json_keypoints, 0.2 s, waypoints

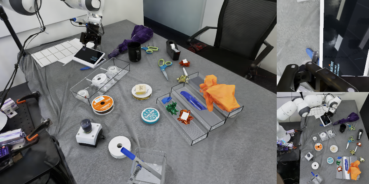R 568 290 58, -45 -16 -88, 83 29 -48, 88. Camera 257 -722 612, 40 62 -67, 81 -58 -5
{"arm": {"points": [622.9, 309.8, 163.3, 523.9, 274.3, 84.1, 613.0, 306.1, 32.1]}}

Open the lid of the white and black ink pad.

{"arm": {"points": [608.3, 304.9, 190.9, 508.0, 269.3, 113.7, 595.8, 300.9, 60.0]}}
